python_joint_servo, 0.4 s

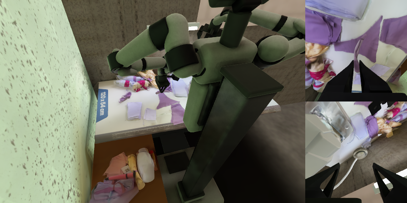R joints 45 106 99 -142 26 -1 -88, 355 -169 352, 28 3 -96, 63 75 21, 89. L joints -42 44 -77 -122 -10 71 -48, 323 100 76, 0 2 -100, -100 -5 -1, 15. Camera -414 352 741, 69 -18 -70, -25 -97 0
right.servo_j([0.781, 1.851, 1.732, -2.476, 0.460, -0.020, -1.530])
right.gripper.move(0.089)
left.servo_j([-0.733, 0.774, -1.339, -2.135, -0.175, 1.243, -0.836])
left.gripper.move(0.015)

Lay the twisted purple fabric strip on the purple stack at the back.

left.servo_j([-0.720, 0.591, -1.232, -1.953, -0.154, 1.315, -0.890])
left.gripper.move(0.009)
